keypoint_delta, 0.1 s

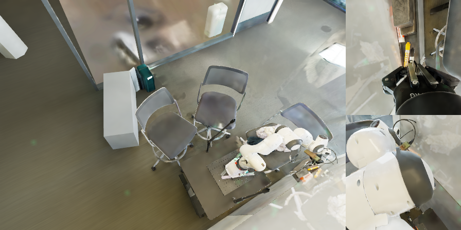R 1386 1821 470, 17 87 -46, -29 49 82, 14. Camera 1980, 0 87 49, 100 0 0

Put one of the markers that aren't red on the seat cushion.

R494486495492506507501492484
